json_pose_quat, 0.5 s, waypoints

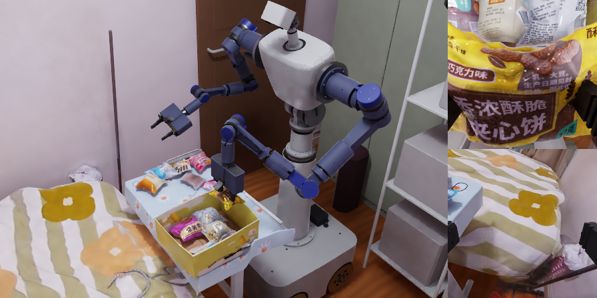R 444 -437 125, 93 -1 -37, 11 -96 28, 82. L 474 182 174, 1 0 -100, 6 -100 0, 64. Camera 1245 1294 1315, -46 -68 -56, -83 56 0
{"right": {"position": [0.444, -0.437, 0.125], "rotation": [0.086, 0.820, 0.122, 0.553], "gripper": 0.082}, "left": {"position": [0.474, 0.182, 0.174], "rotation": [0.002, 1.000, 0.030, 0.006], "gripper": 0.064}}

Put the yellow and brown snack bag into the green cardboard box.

{"left": {"position": [0.474, 0.203, 0.065], "rotation": [0.002, 1.000, 0.018, 0.002], "gripper": 0.062}}
